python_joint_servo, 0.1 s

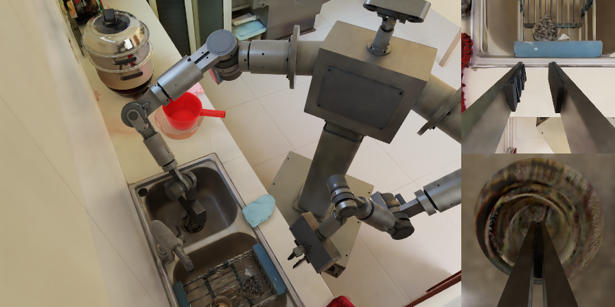R joints -23 47 -35 -82 57 41 107, 492 -444 -197, 17 4 -98, -42 -90 -11, 0. L joints 43 109 -52 -76 -3 106 -24, 552 28 101, 34 -25 -91, -57 -82 1, 24. Torso joints 35. Base. Camera 993 29 1228, -52 -29 -80, -48 88 0
right.servo_j([-0.398, 0.823, -0.611, -1.427, 1.002, 0.718, 1.865])
right.gripper.move(0.000)
left.servo_j([0.743, 1.899, -0.909, -1.320, -0.059, 1.856, -0.416])
left.gripper.move(0.024)
torso.move(0.035)
base.move(0.000, 0.000, 0.000)

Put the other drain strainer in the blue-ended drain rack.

right.servo_j([-0.402, 0.825, -0.611, -1.421, 1.003, 0.715, 1.864])
